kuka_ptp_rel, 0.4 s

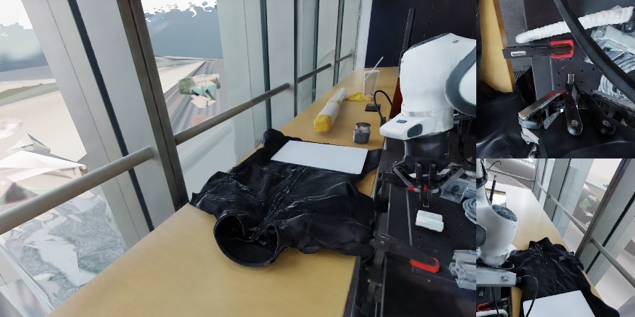R joints -3 5 -6 -168 0 164 -100, 267 -49 39, -19 0 -98, -98 0 19, 10. Camera 347 563 407, 55 -72 -44, -82 -56 -10

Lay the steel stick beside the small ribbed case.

PTP_REL {A1 -0.06, A2 -1.16, A3 -0.07, A4 -0.24, A5 0.04, A6 -0.84, A7 0.03}
GRIP(36.7)
